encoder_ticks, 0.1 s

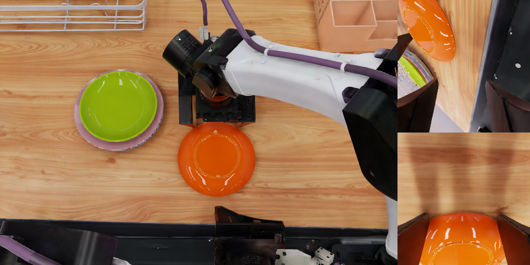R joints 49 120 85 -45 11 47, 271 -8 16, 25 -1 -97, 1 -100 1, 84. L joints -99 118 79 -58 -41 -10, 58 -19 57, 66 -1 -75, -75 1 -66, 56. Camera -8 14 698, 35 2 -94, 1 -100 -1
2602,3413,3011,1535,2171,2587,84,925,3385,2945,1392,1579,1932,56

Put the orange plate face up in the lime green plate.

2631,3375,2950,1567,2193,2614,84,925,3385,2945,1392,1579,1932,56
